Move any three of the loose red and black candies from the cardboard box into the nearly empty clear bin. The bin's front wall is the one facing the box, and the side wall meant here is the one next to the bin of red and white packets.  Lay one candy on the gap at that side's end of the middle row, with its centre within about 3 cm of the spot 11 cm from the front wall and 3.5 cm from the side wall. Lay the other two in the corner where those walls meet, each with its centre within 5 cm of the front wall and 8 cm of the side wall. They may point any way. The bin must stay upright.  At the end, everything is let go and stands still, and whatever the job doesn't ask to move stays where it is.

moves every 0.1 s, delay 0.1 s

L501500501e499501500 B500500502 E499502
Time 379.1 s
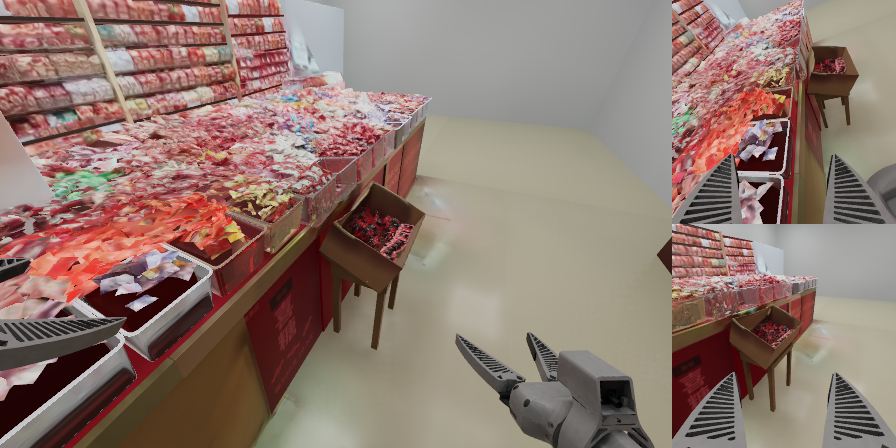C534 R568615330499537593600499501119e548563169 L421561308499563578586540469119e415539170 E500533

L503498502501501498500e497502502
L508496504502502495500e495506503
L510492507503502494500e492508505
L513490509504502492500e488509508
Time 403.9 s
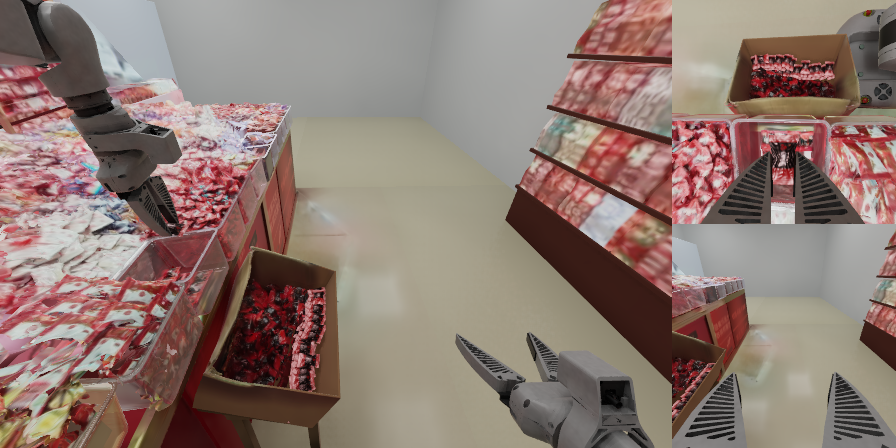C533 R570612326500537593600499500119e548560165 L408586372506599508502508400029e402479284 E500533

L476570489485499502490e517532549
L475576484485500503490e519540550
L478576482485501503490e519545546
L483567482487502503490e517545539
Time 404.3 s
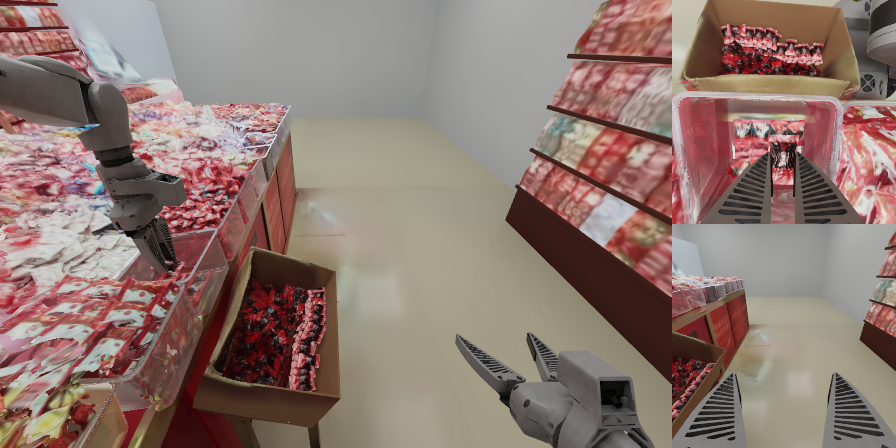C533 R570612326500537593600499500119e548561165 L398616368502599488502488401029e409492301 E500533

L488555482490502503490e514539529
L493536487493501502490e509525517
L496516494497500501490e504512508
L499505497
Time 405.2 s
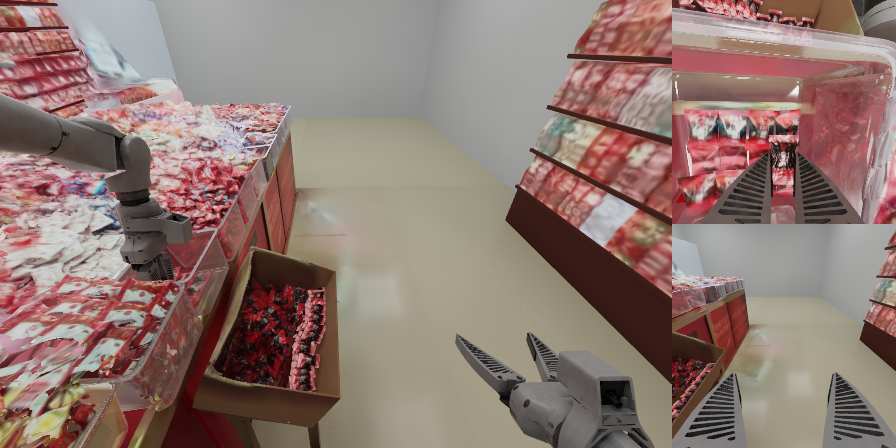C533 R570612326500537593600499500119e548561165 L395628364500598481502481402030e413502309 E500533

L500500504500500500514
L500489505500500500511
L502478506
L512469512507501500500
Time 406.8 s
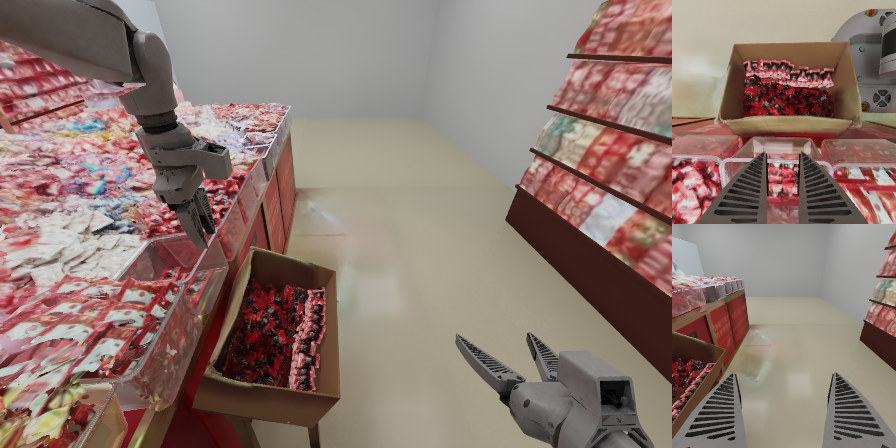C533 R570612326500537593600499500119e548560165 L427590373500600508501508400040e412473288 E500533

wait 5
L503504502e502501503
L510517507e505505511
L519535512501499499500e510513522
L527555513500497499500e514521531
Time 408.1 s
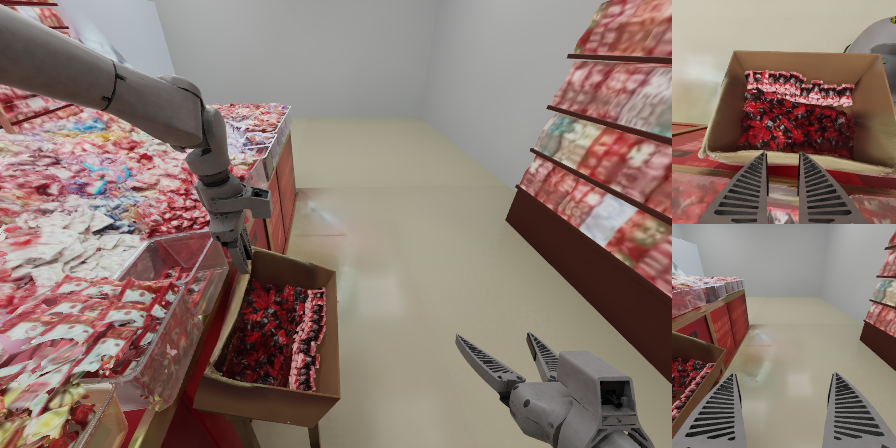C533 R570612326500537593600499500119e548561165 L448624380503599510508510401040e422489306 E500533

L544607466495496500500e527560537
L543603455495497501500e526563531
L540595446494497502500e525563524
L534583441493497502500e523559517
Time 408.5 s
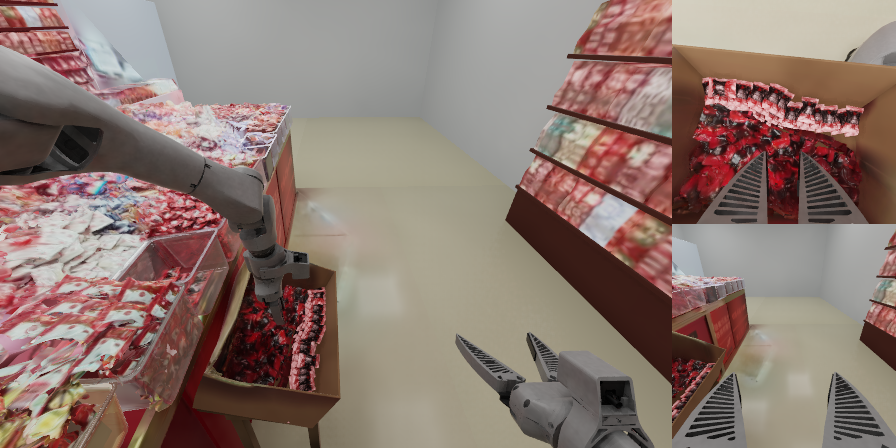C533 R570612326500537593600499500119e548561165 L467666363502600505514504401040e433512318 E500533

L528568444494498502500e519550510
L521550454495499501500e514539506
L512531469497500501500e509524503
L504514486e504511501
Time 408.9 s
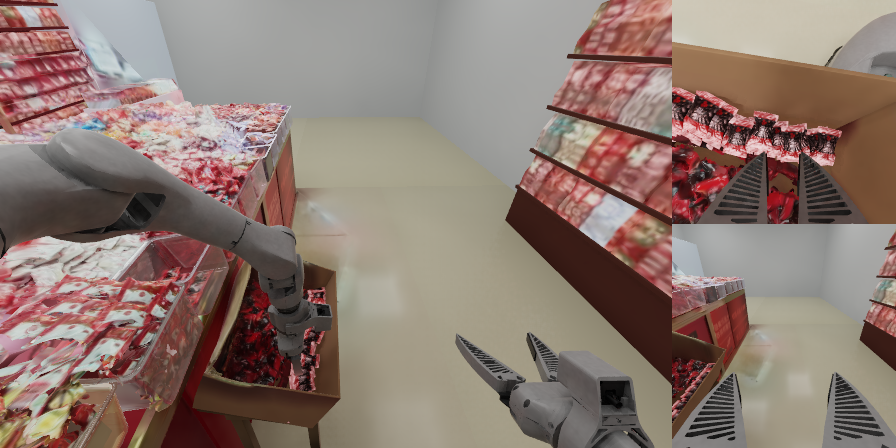C533 R570612326500537593600499500119e548561165 L473682349500600500516500401040e438525321 E500533

L501504496
hold
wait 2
L502506498
L504512498499499500500
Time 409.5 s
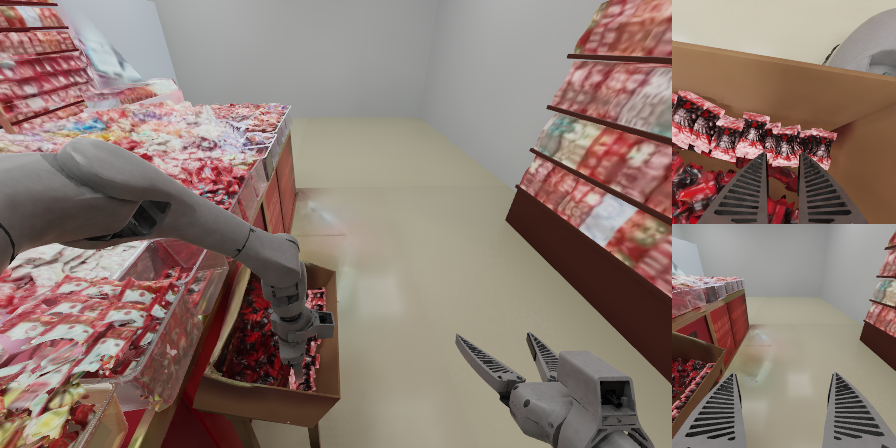C533 R570612326500537593600499500119e548561165 L474684348500600500516500401040e439527321 E500533

L503510499
L503510499
L504513499
L503515499
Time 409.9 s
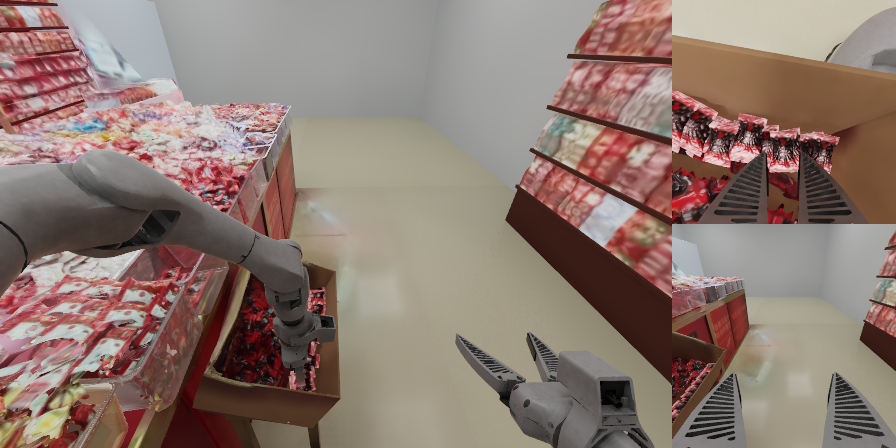C533 R570612326500537593600499500119e548561165 L475688347499600499517499401040e441531322 E500533

L502516500
L500512501
L500508500
L499504501501500500495
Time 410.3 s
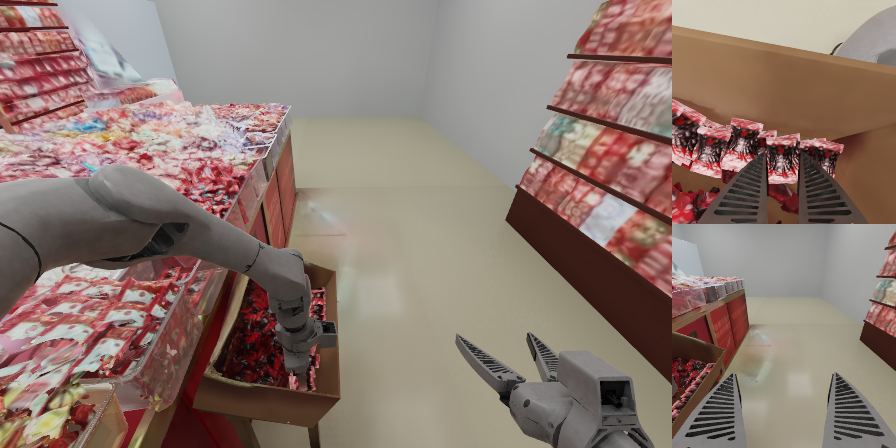C533 R570612326500537593600499500119e548561165 L475692347500600498517498401040e442534322 E500533

L499502501501500500495
L499501501501500500494
L499501501500500500494
L499501501500500500494
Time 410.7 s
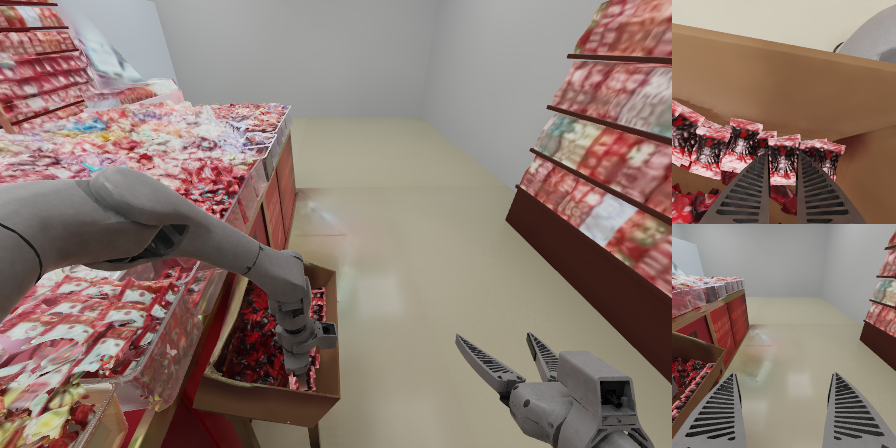C533 R570612326500537593600499500119e548561165 L475693347500600499517499401033e442535321 E500533

L499501501500500500494
L500501500500500500494
L500501500500500500495
L500501500500500500495
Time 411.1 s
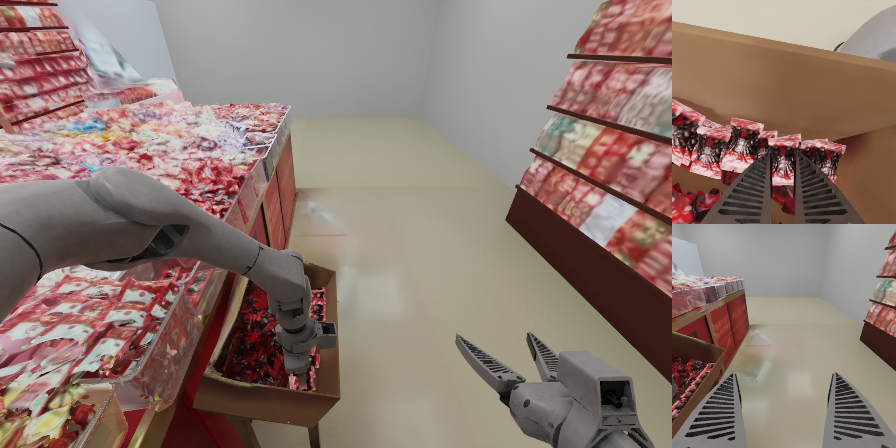C533 R570612326500537593600499500119e548561165 L475693347500600499517499402029e441533322 E500533

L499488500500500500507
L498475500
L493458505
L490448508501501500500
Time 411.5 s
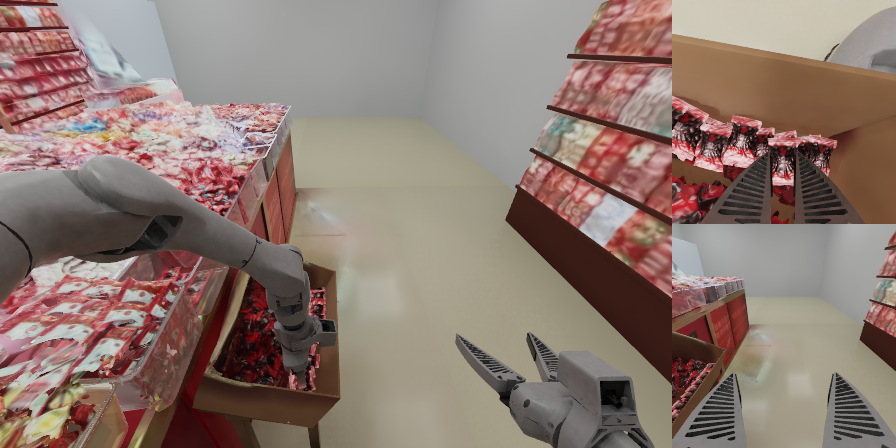C533 R570612326500537593600499500119e548561165 L474682347500600499516499401029e437525321 E500533

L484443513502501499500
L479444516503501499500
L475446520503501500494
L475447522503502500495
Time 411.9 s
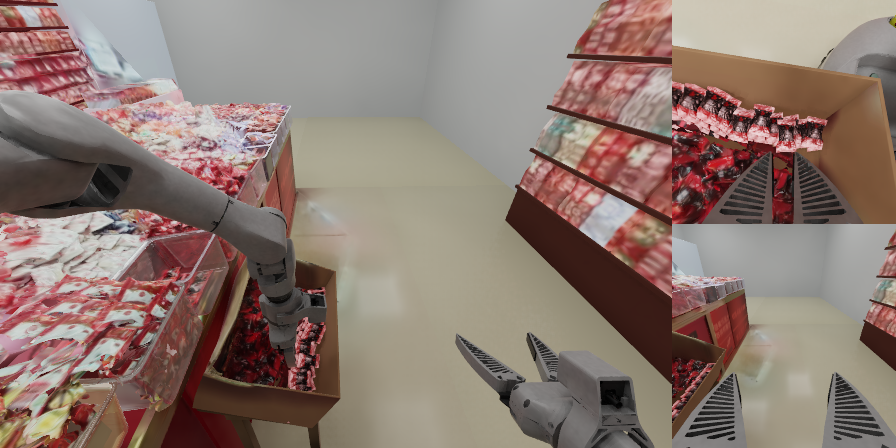C533 R570612326500537593600499500119e548561165 L468664350501600500515500401023e430512318 E500533

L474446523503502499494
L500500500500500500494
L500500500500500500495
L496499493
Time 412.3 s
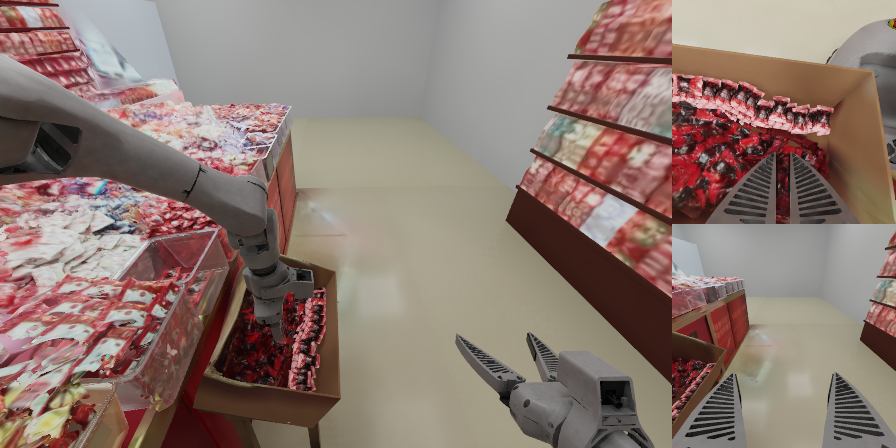C534 R575612326499537593600499501119e555560165 L469657351501600500514500401013e431504314 E500533

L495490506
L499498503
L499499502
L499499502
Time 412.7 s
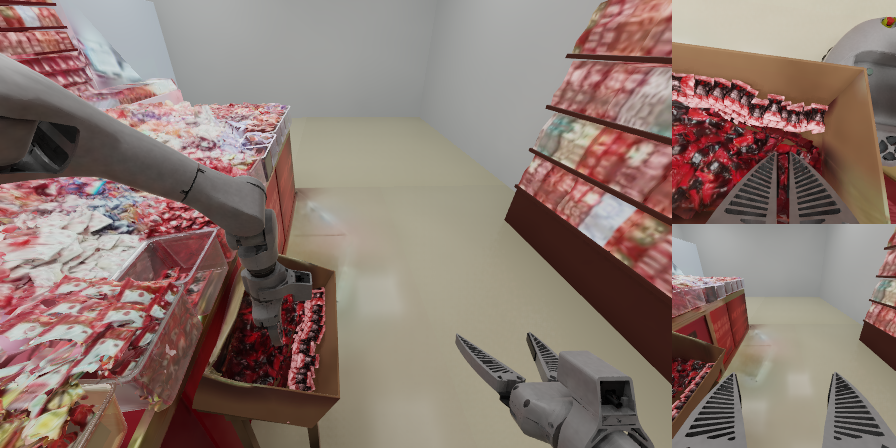C533 R570612326500537593600499500119e548560165 L463655353501600500513500401013e426504315 E500533

L501505501500501500529
L503511500500501500529
L504515497500502500518
L504512498
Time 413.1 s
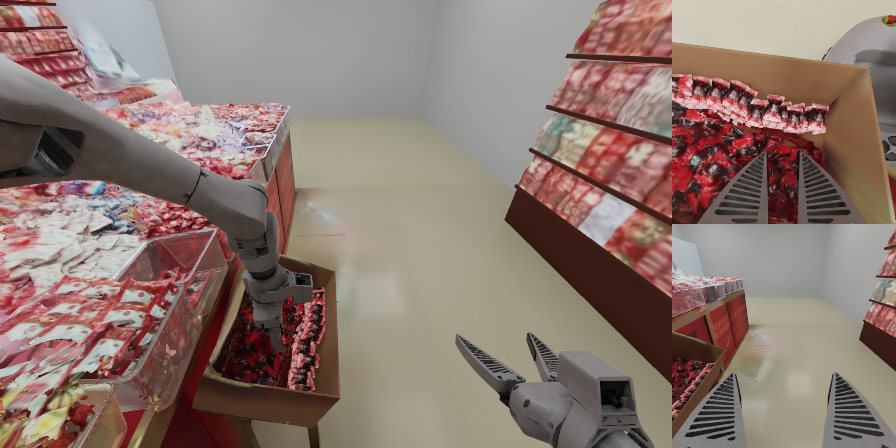C533 R570612326500537593600499500119e548560165 L463658353501600500512500401040e426506316 E500533

L504512498
L504514499500501501500
L505515498500502500500
L506515498
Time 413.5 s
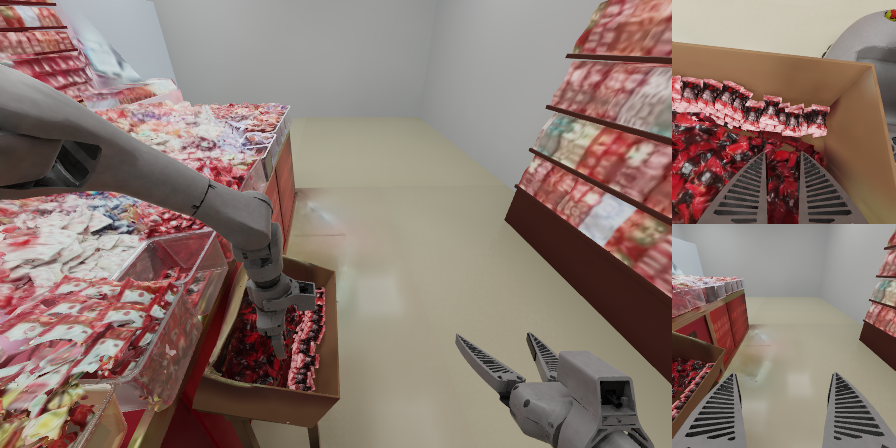C533 R570612326500537593600499500119e548560165 L465664352501600500510500400041e428510317 E500533

L505515498500502500500
L505515498
L504513499
L505513499500502500500
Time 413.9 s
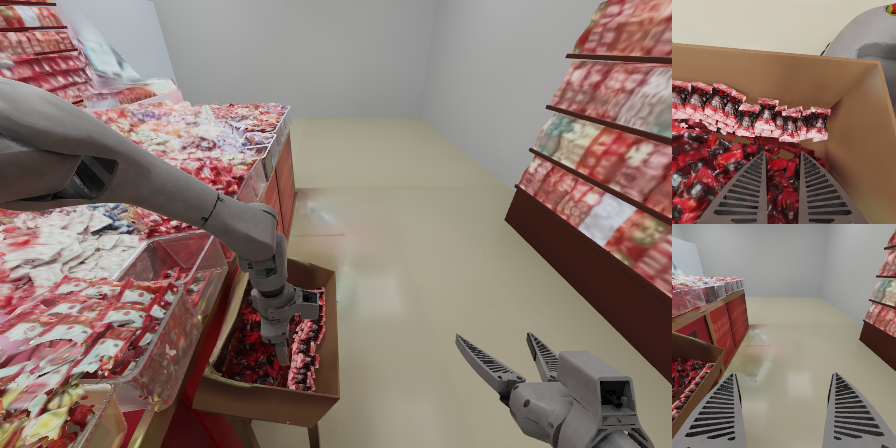C533 R570612326500537593600499500119e548560165 L466669351501600500508500400041e430514319 E500533

L505513499
L505513498
L504512498500502500500
L505511499
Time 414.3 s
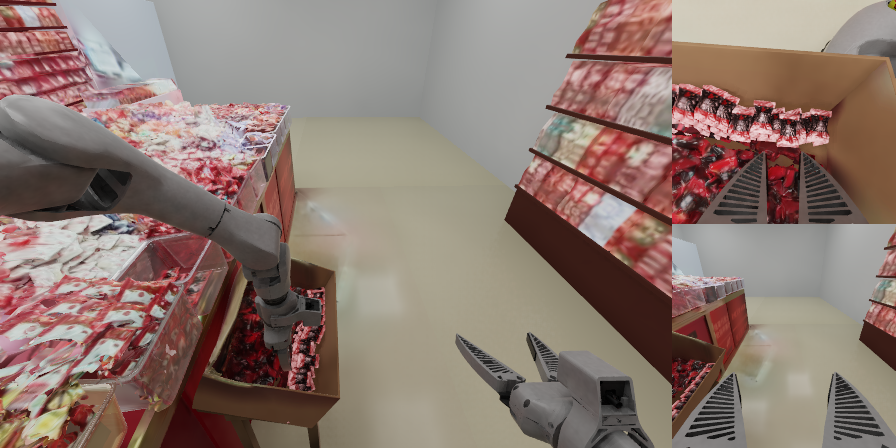C533 R570612326500537593600499500119e548560165 L467673350501600500506500400041e432517320 E500533

L504510499
L503509499
L504508500500501501500
L504507500
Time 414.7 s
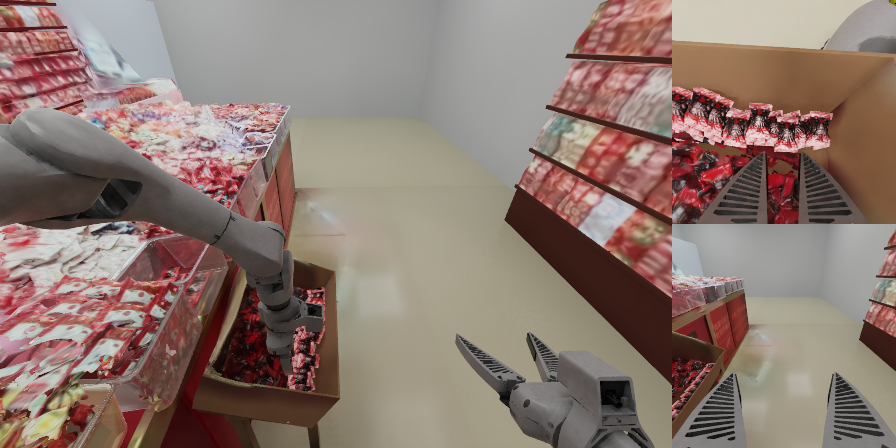C533 R570612326500537593600499500119e548560165 L469677349500600500506500400041e434520320 E500533

L503506500
L501504500
L501503501501501500500
L501504501
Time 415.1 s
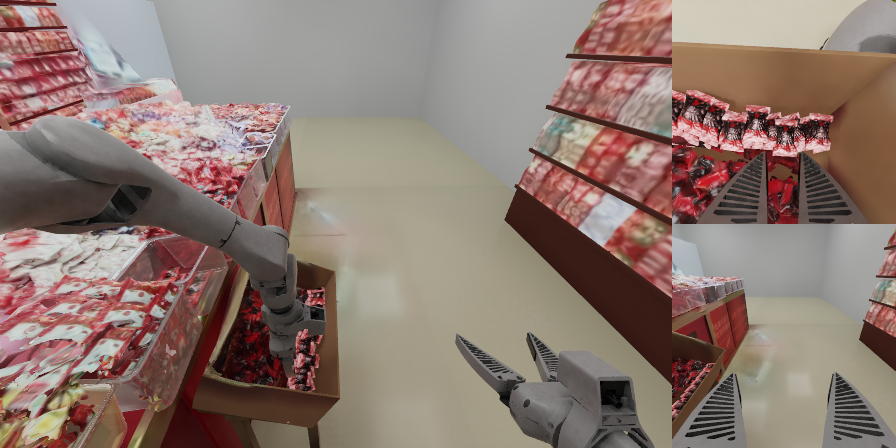C533 R570612326500537593600499500119e548560165 L469678349500600500505500400041e435521321 E500533

L502505499
L502505499500501500500
L502504500
L502504500
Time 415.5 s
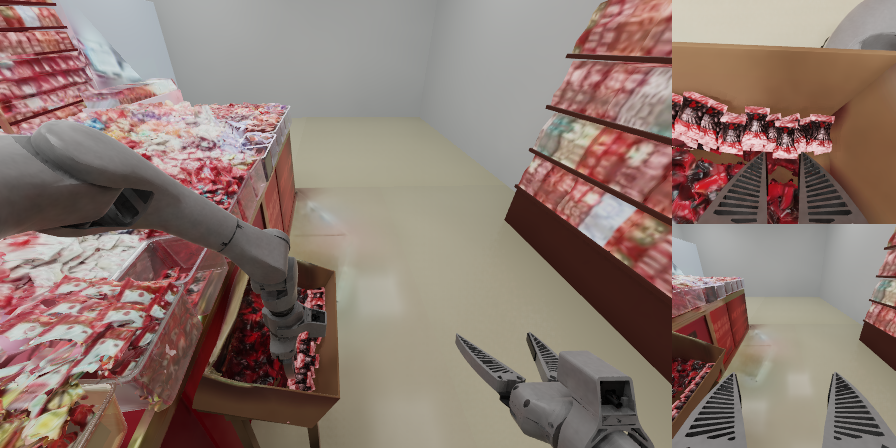C533 R570612326500537593600499500119e548560165 L470680349500600500504500400041e436523321 E500533

L501504500
L502504500
L502504500
L502503501500501500500
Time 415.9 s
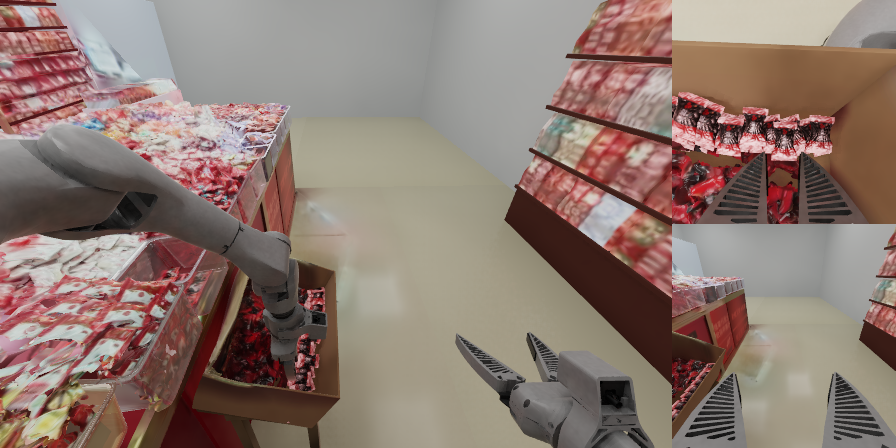C533 R570612326500537593600499500119e548560165 L470682348500600500504500400041e436524321 E500533

L502503501
L502504500
L501504499
L502504500
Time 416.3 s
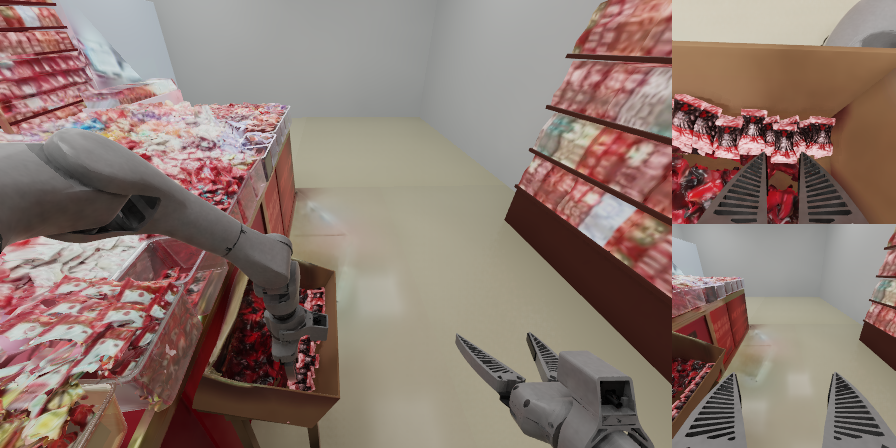C533 R570612326500537593600499500119e548560165 L470683348500600500503500400041e437524321 E500533

L501502501
L501501501
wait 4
L504505501500502500500
L506511500
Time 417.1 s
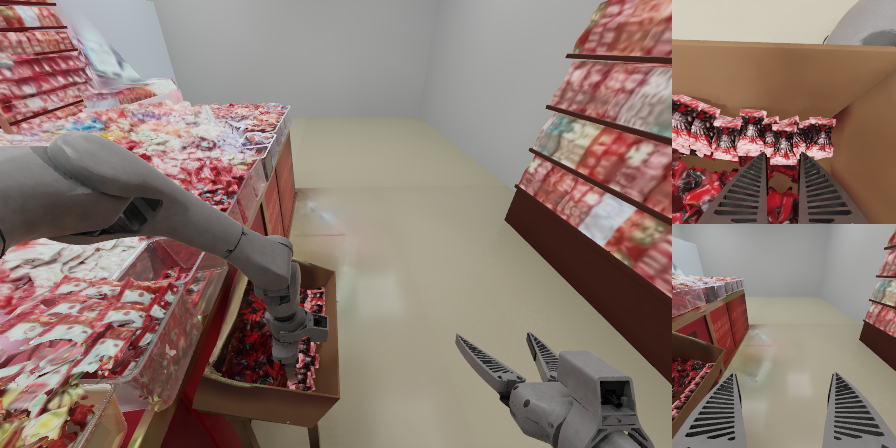C533 R570612326500537593600499500119e548560165 L471684349500600500502500400041e438526321 E500533

L505510498
L504510498
L505512500499501500500
L504509499
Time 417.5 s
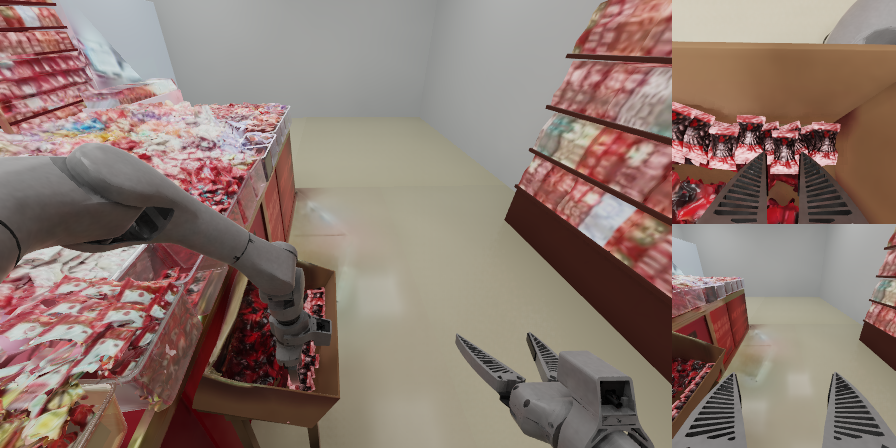C533 R570612326500537593600499500119e548560165 L473688349500600500501500400041e440529322 E500533

L502510498
L500513498
L500511498
L500508498
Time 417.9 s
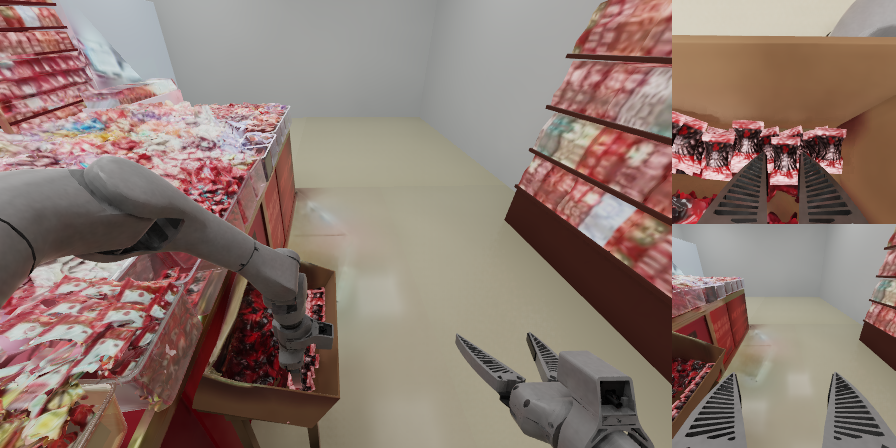C533 R570612326500537593600499500119e548560165 L473692349500600499501499400041e442533322 E500533

L499504498500500500495
L499502498500500500495
L499501498500500500495
L499501498500500500494
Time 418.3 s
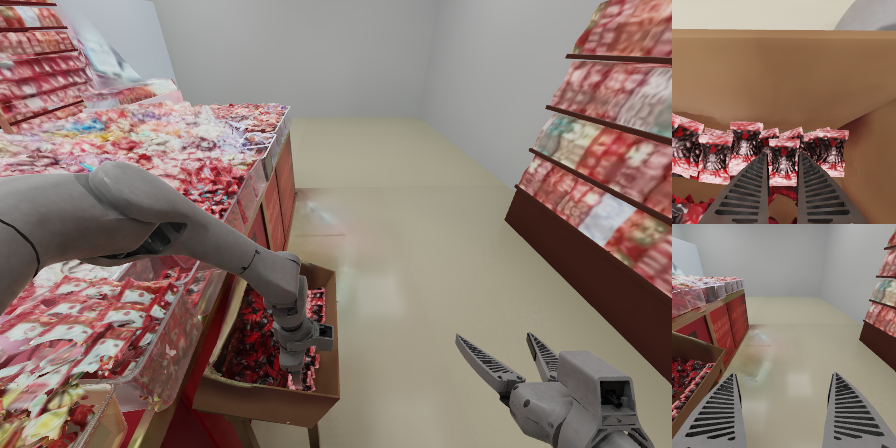C533 R570612326500537593600499500119e548561165 L473693349500600500501500400037e442533322 E500533

L499501498500500500494
L499501498499500500494
L499501498499500500494
L498501498500500500494
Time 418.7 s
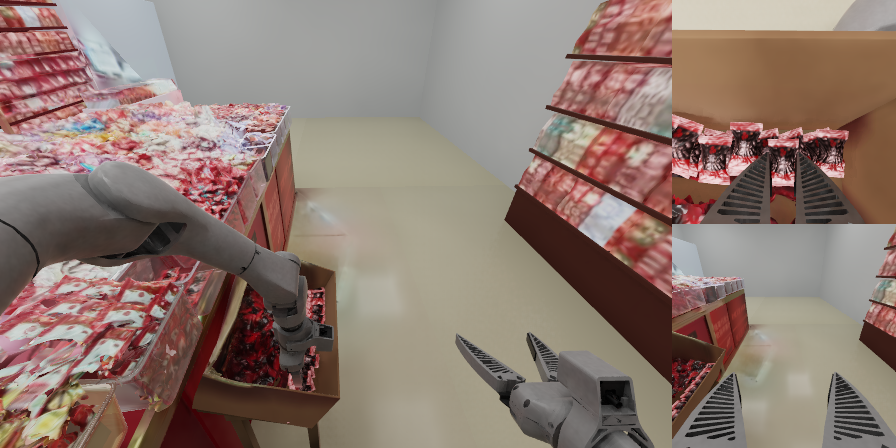C533 R570612326500537593600499500119e548561165 L474693349500600499501499400030e442533322 E500533

L498501498500500500494
L499500498500500500495
L499500498499500500495
L497488498499500500507
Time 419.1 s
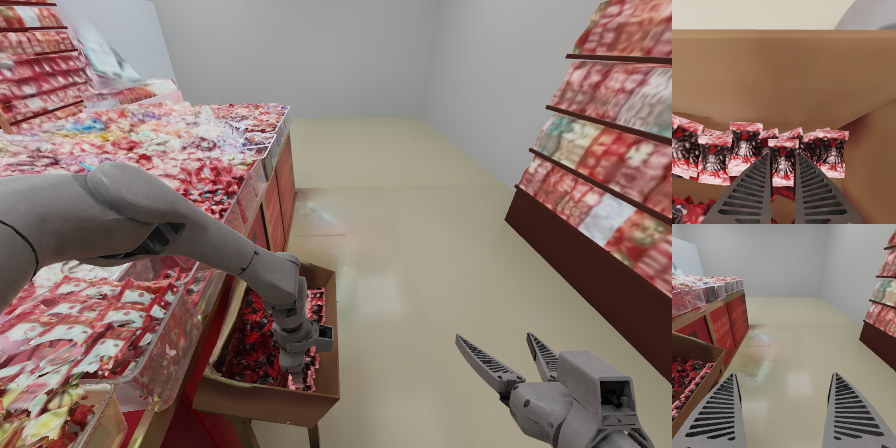C533 R570612326500537593600499500119e548561165 L474692348500600500500500400029e441531322 E500533

L496475499
L493459503
L490449504
L483444510502499500500
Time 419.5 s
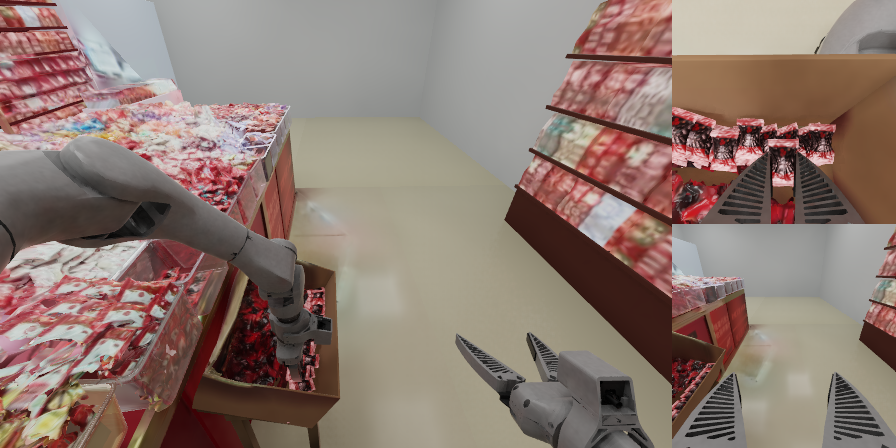C533 R570612326500537593600499500119e548561165 L472680348500600499499499400029e437522321 E500533

L479444514
L476445516502498499500
L476446520
L477446520503500499500
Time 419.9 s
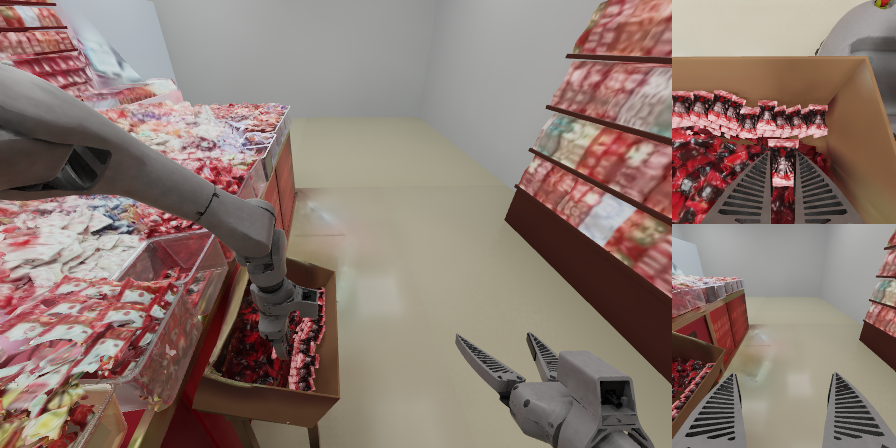C533 R570612326500537593600499500119e548561165 L462657354501600501500501400029e427504315 E500533

L478445520503500499500
L478445519503499499500
L478446521503499499500
L478446520503500498500
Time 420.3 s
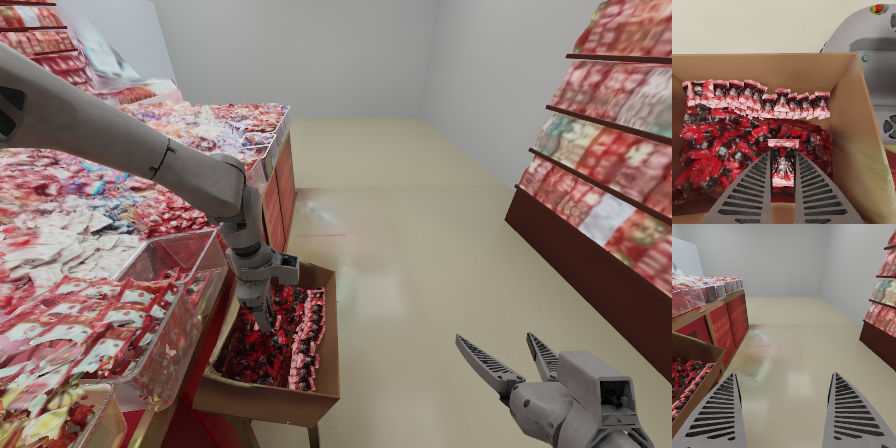C533 R570612326500537593600499500119e548561165 L453637361502600504500504400029e420491307 E500533

L478445519503500498500
L478445519503500499500
L478446520
L477446520503499499500
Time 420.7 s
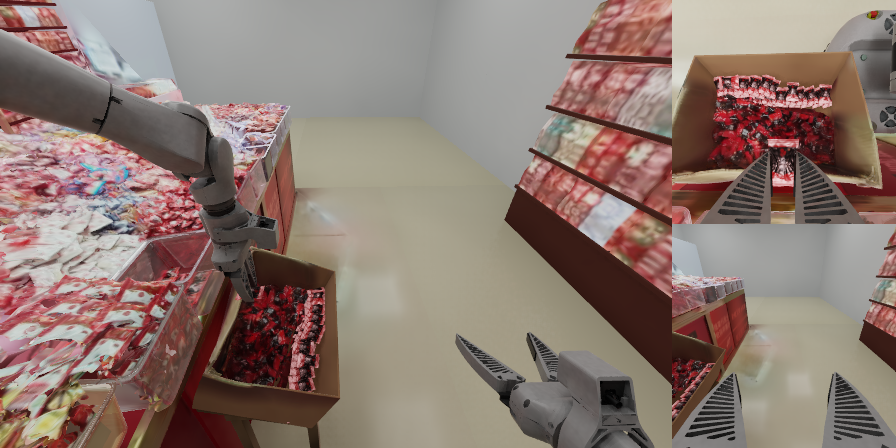C533 R570612326500537593600499500119e548561165 L445620366503600506500506400029e415482299 E500533

L477446519503499498500
L473447516503500498500
L469449514503500499500
L464453508503499499500
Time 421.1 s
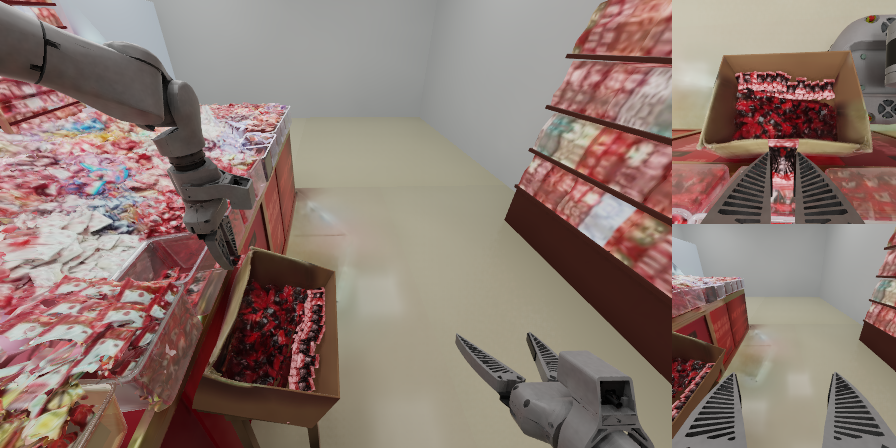C533 R570612326500537593600499500119e548561165 L434600372504600509500509400029e410477290 E500533

L461457503503499498500
L458461499503500498500
L457463497503500498500
L466469498503499498500
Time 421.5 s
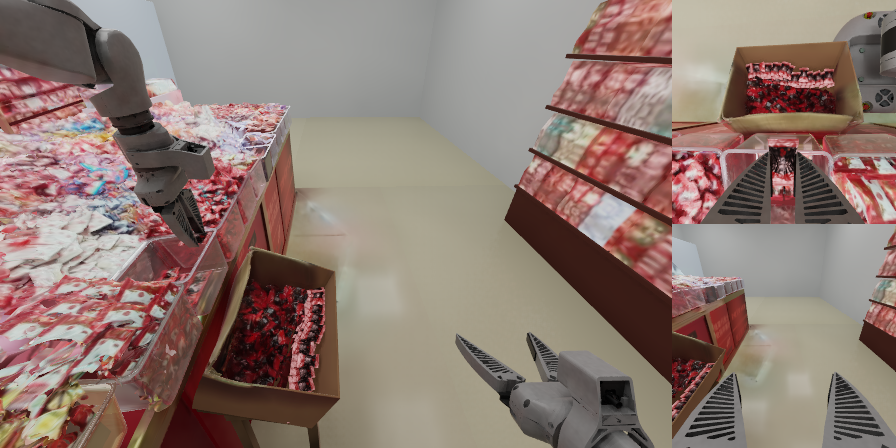C533 R570612326500537593600499500119e548561165 L417586371506599511500511401029e404474281 E500533

L474475499
L486486499
L495494500
L499498499
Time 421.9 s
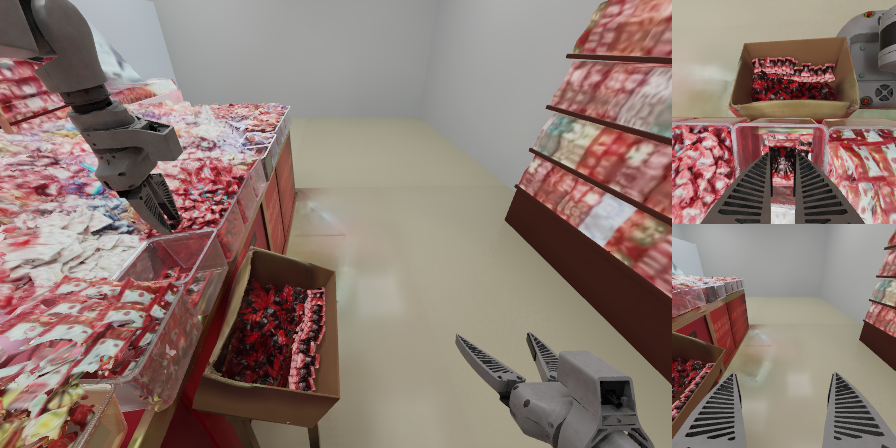C533 R570612326500537593600499500119e548561165 L411580371507599513501513401029e400474276 E500533

hold
hold
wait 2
L500506501e500502504
L501520504498501499500e501508514
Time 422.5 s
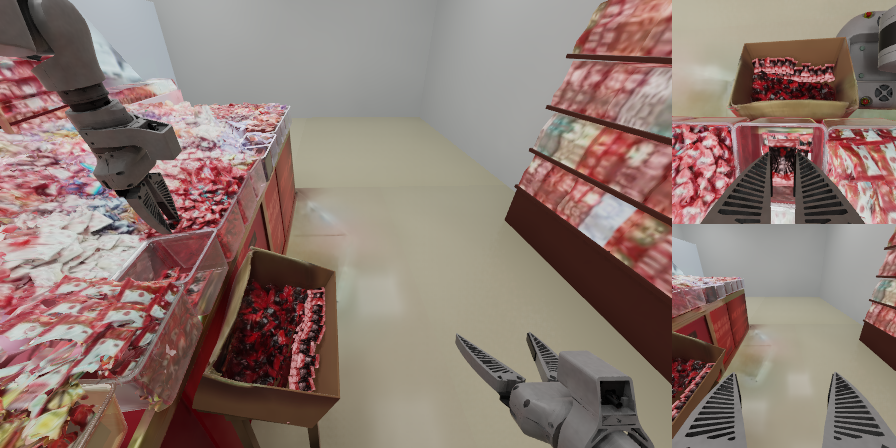C533 R570612326500537593600499500119e548561165 L411580371507599514501513401029e401475278 E500533

L502541505495501498500e502517527
L504560505493500496500e504527537
L505574501491500495500e504535541
L506581496490500495500e504541542
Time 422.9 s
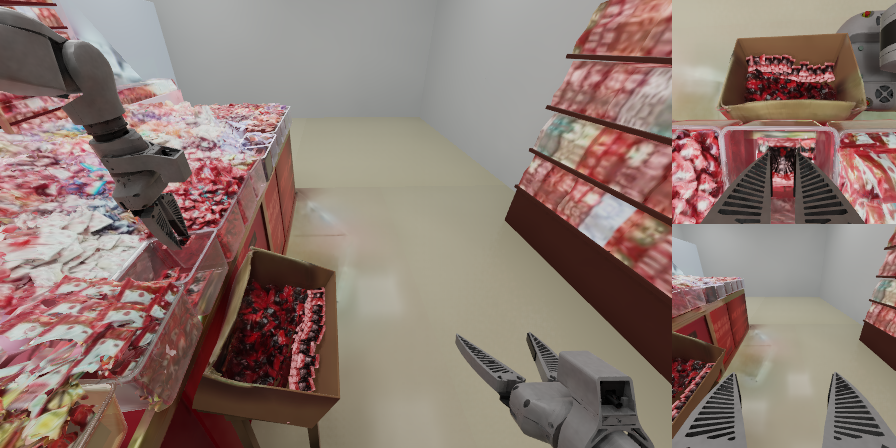C533 R570612326500537593600499500119e548561165 L411599374511599506500506400029e401483288 E500533

L506584490491500495500e504544538
L505578486492499496500e504542530
L505562486493499496500e503535523
L505540489495499497500e502524514
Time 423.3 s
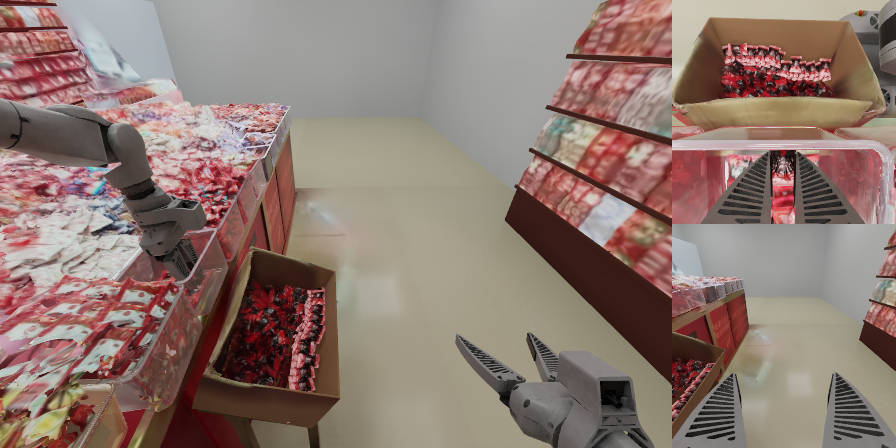C533 R570612326500537593600499500119e548561165 L412627371516599496501496400029e403497299 E500533

L504518494e501511506
L504505499
L504501501
L504500501
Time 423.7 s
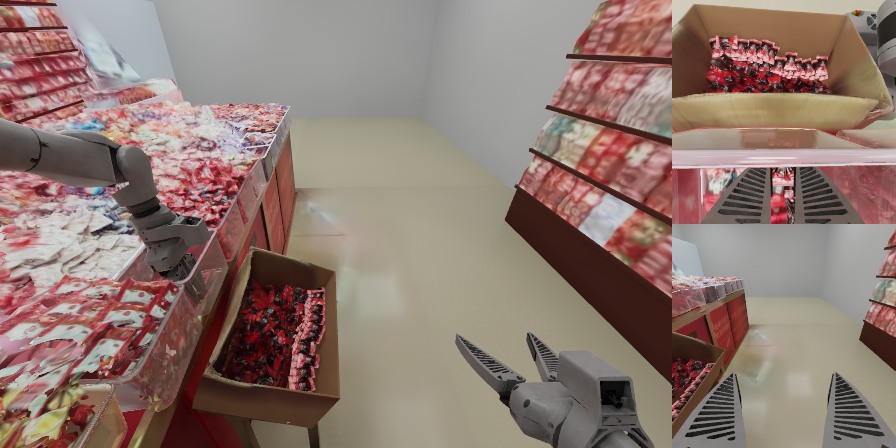C533 R570612326500537593600499500119e548561165 L412632369517598494501494400029e403501302 E500533

L504500501
L504500501
L503500500
hold
hold
